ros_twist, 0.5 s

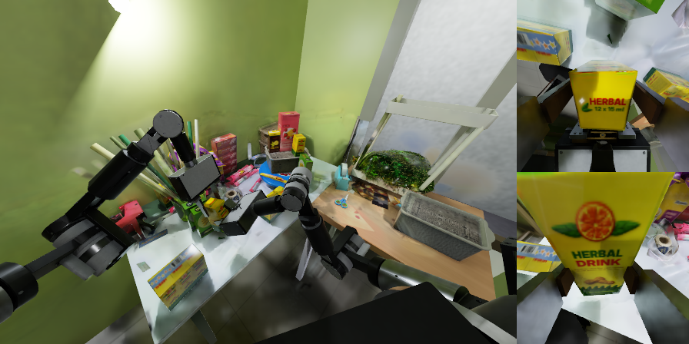R 527 14 187, 51 59 -63, 75 -66 0, 42. L 549 41 224, -19 -22 -96, 75 -66 0, 61. Base. Head -14 34. Camera 128 -12 643, 80 -20 -57, -25 -97 0

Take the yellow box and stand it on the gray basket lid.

right_twist: {linear: {x: -0.014, y: -0.016, z: 0.025}, angular: {x: 0.02, y: -0.02, z: 0.00}}
right_gripper: {position: 0.036}
left_twist: {linear: {x: 0.013, y: 0.014, z: 0.025}, angular: {x: 0.00, y: 0.00, z: -0.01}}
left_gripper: {position: 0.062}
cmd_vel: {linear: {x: 0.000, y: 0.000}, angular: {z: 0.000}}
head: {pan: 0.00, tilt: 0.00}
